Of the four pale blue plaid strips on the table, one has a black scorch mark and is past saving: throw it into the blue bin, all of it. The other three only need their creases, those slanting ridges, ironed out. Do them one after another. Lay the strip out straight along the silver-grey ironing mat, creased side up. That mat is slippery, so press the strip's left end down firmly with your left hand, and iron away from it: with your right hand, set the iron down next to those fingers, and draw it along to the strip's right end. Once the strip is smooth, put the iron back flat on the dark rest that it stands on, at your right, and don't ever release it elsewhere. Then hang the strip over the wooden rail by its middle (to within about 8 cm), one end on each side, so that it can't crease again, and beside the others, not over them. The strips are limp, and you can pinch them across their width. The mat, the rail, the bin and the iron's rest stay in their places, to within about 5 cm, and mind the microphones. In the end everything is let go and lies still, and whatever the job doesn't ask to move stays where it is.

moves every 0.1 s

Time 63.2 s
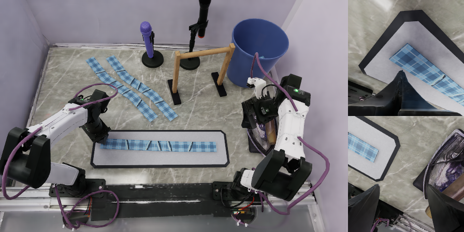C561 R580707362465586537585512552076 L435738354487599509576504565000

R546490532500531492500 L499497507503499502500
R546490532500531492500 L499497507503499502500
R546490531500531492500 L500498505
R537491527501524493500 L500499502
R533491526502522493500
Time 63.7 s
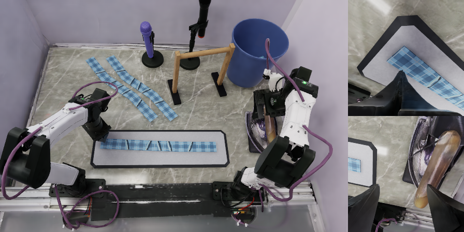C561 R593707368483591539597509523076 L435737356485598512575504566000

R530491524503519493500
R530490524503518493500
R528490523504517493500
R524490521504513494500
R521490520505512494500
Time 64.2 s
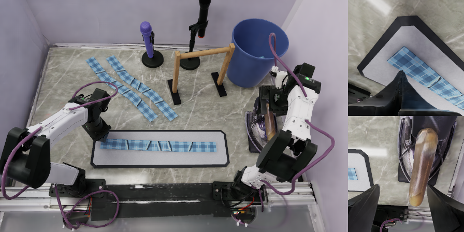C561 R599707370492592537600506508076 L435737356485598512575504566000

R521490520505511495500
R521490520505511495500
R521491520505511495500
R521491520505511494500
R518491519505509494500
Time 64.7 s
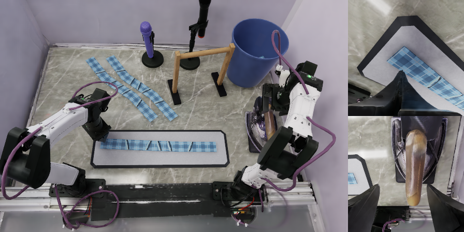C561 R602707371496593536600504499076 L435737356485598512575504566000

R516490518505507495500
R514490518506505495500
R513490517506505496500
R512491516506504496500
R512491516506504496500
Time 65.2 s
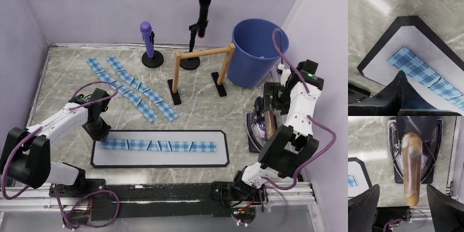C561 R604706373499593537600503497076 L435737356485598512575504566000

R510492515506503496500
R507495510504502497500
R504498506502502498500
R502499503
hold
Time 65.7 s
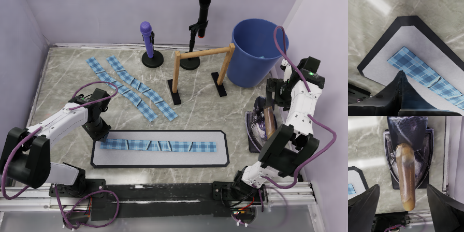C561 R607704376503591541600500493076 L435737356485598512575504566000

hold
R498500499
R498500499
R498500499
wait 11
R500506497500498500500 L500504500
R501511496500497500500 L500507500
R501524494500495500500 L500515501
R501536493500494500500 L500521501
R501531495501494500500 L500520500
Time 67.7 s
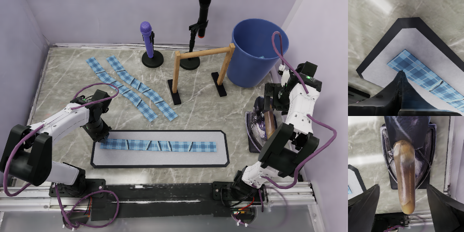C561 R606711374501593537600501495076 L434740355484598510575505566000

R501526500503495500500 L500517501
R501520505505496499500 L501513504
R500522504505496499500 L501512503
R499521503504497500500 L500512502
R500514503504497500500 L500509501
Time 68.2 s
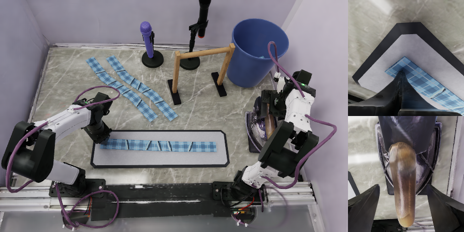C561 R607719373501593537600500497076 L435743355484598510575505566000

R500511504505498500500 L500507501
R500511503504498500500 L500507501
R498514501503497500500 L500507501
R498513501503497500500 L500507501
R498514500502497500500 L500507501
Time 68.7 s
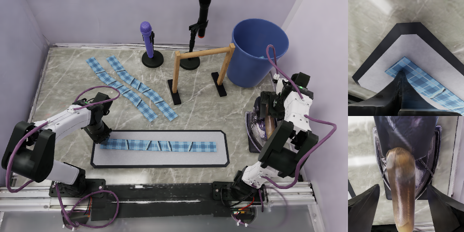C561 R607722374502592539600500497076 L435743355484598510575505566000

R498513500502498501500 L500507501
R498510500502498501500 L500507501
R498508500502498501500 L500507501
R498507500502498501500 L500507501
R497507499 L500507501
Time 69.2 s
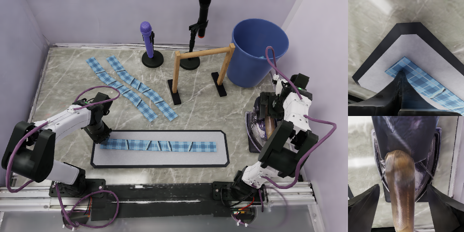C561 R607724375502592540600499497076 L435743355484598510575505566000

R497508499 L500507501
R497506498 L500507501
R499501500 L500507501
R500498502 L500507501
R500497501 L500507501
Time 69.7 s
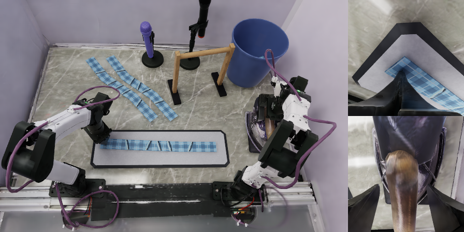C561 R607726374500591540600501499076 L435743355484598510575505566000

R500498501 L500507501
L500507501
L500507501
L500507501
L500507501
R500500499499500500460 L500507501
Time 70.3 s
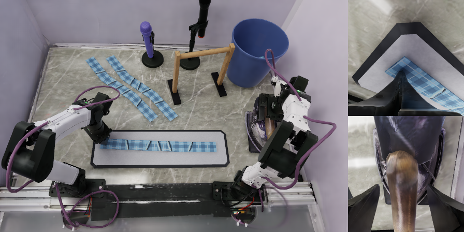C561 R607725374500591541600500499071 L435743355484598511575505566000

R500500499499500500460 L500507501
R500500499499500500460 L500507501
R500500499499500500462 L500507501
R499500499499500500464 L500507501
R499500499499500500464 L500507501
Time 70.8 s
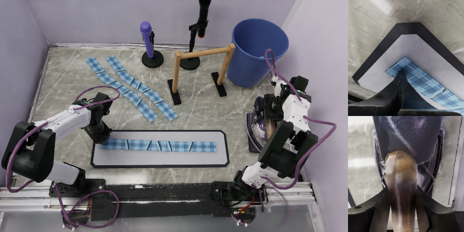C561 R607725374501591541600500499037 L435743355484598511575505566000

R499500499499500500464 L500507501
L500507501
L500507501
L500507501
L500507501
L500507501
L500507501
L500507501
L500507501
R499495499 L500507501
R497490499 L500507501
R494478499 L500507501
R491466500 L500507501
R489458500 L500507501
R490453505504501500490 L500507501
R497455514509501498490 L500507501
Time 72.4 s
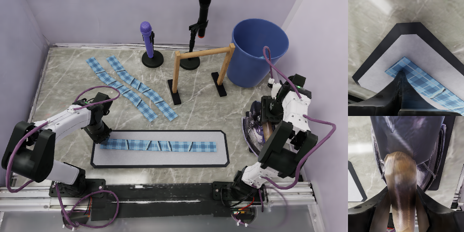C561 R602723367495596528600505499036 L435743355484598511575505566000

R504459522514501495490 L500507501
R508463527516501494490 L500507501
R509464528517501494490 L500507501
R509464528517501494490 L500507501
R509464528517501494490 L500507501
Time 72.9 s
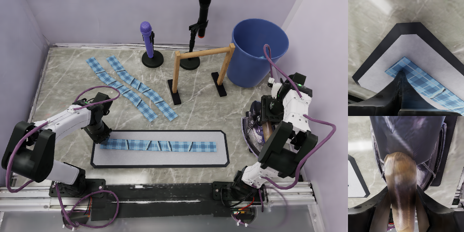C561 R601721367495596528600505499036 L435743355484598511575505566000

R509466527516501494490 L500507501
R507471523515500494490 L500507501
R505479517512500496490 L500507501
R504488512508500497490 L500507501
R503496508504500499490 L500507501
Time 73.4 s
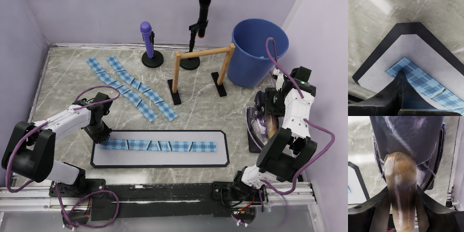C561 R603713372501592539600500498036 L435743355484598511575505566000

R502501506 L500507501
R502502506 L500507501
R502502506 L500507501
R502502505 L500507501
R502502504 L500507501
R501502503 L500507501
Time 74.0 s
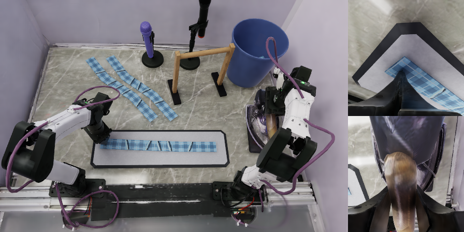C561 R603712374501591541600500498036 L435743355484598511575505566000

R486502498500497500490 L500507501
R470503495499494500490 L500507501
R465503493499493500490 L500507501
R457503488499493500490 L500507501
R456503482498494500490 L500507501
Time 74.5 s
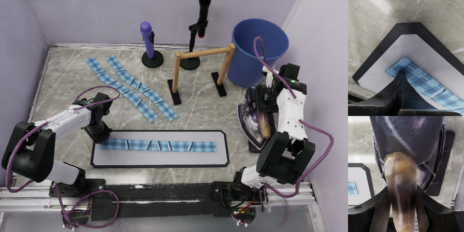C561 R593712376497591542600500508036 L435743355484598511575505566000

R457504479498494499490 L500507501
R455505479497494499490 L500507501
R456507478496495498490 L500507501
R459509478495496498490 L500507501
R460510477495496497490 L500507501
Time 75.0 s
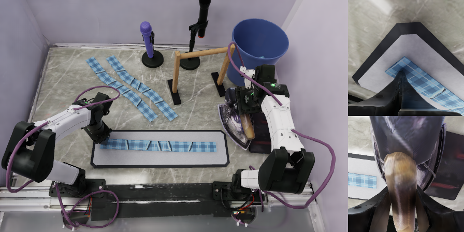C561 R573710373490590543598500522036 L435743355484598511575505566000

R462510477496497497490 L500507501
R464509478496497496490 L500507501
R465509479496497496490 L500507501
R466509481497497495490 L500507501
R467509482497498495490 L500507501
